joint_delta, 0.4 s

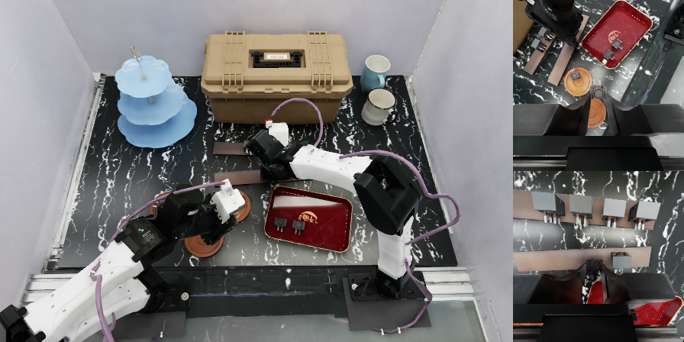R joints 47 112 77 -30 24 40, 337 -30 43, 56 -1 -83, 0 -100 1, 31. L joints -45 43 34 -28 13 14, 151 104 142, 38 -71 -59, -90 -43 -7, 31. Camera -164 50 946, 49 -3 -87, -5 -100 0

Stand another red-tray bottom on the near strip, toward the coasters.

R494514503519496495489 L477482457584553598489
